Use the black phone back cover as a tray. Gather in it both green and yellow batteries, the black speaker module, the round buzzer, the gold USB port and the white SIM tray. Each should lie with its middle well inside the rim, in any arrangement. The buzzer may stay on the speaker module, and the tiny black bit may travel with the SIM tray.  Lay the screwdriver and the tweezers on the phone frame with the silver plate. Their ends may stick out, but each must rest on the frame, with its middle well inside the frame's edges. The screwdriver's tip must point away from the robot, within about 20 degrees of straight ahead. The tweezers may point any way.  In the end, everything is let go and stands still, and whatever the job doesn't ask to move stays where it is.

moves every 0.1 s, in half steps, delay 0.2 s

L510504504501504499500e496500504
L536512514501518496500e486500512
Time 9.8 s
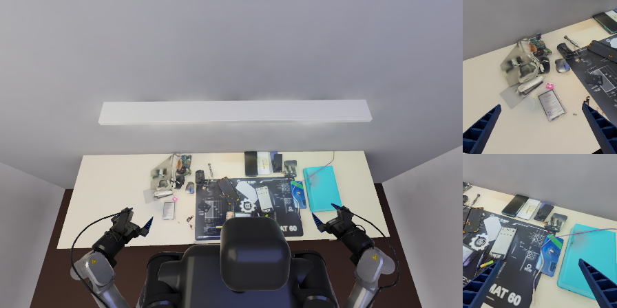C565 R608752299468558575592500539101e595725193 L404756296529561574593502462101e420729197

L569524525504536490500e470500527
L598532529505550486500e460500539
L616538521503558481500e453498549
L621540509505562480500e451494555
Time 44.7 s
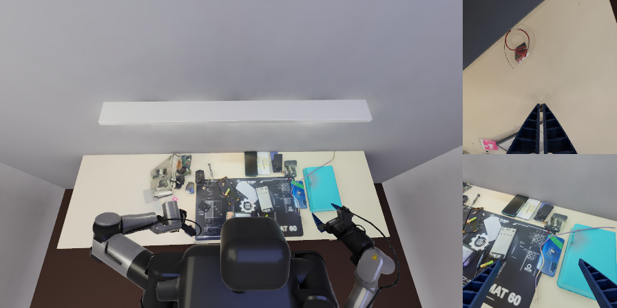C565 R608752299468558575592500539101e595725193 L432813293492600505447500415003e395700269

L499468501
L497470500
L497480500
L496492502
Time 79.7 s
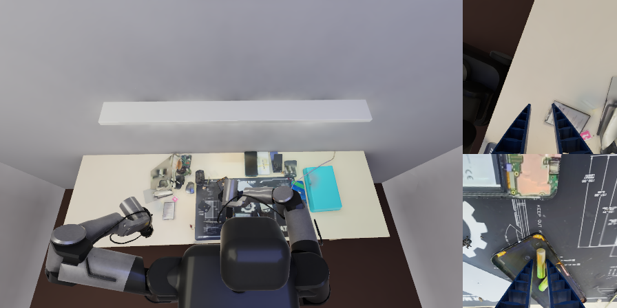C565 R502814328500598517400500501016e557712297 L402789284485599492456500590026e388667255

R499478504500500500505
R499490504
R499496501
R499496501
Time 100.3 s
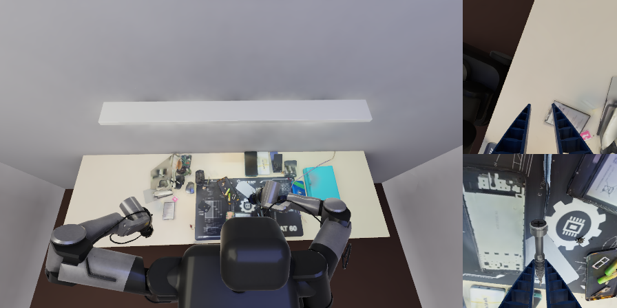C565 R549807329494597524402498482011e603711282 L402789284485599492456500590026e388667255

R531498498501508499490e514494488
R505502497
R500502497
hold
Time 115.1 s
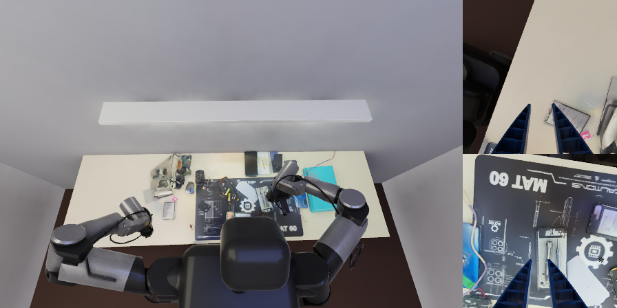C565 R562788314503599483402500481020e606691288 L402789284485599492456500590026e388667255

hold
hold
hold
hold
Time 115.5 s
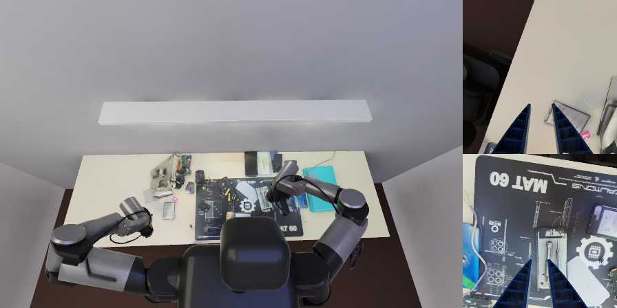C565 R562788314503598483402500481020e606691288 L402789284485599492456500590026e388667255

hold
hold
hold
hold
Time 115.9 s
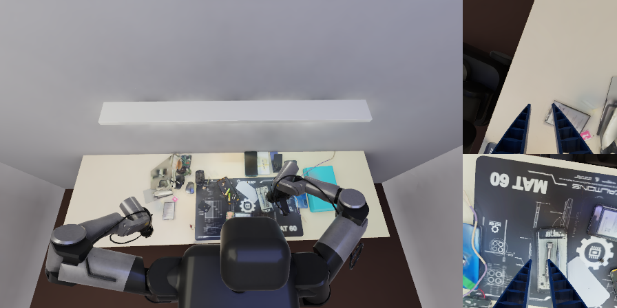C565 R562788314503598483402500481020e606691288 L402789284485599492456500590026e388667255

hold
hold
hold
hold
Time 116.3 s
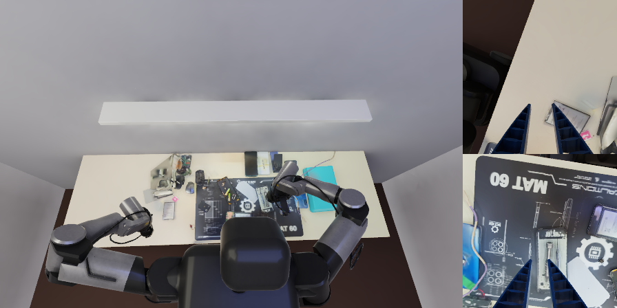C565 R562788314503598483402500481020e606691288 L402789284485599492456500590026e388667255

done
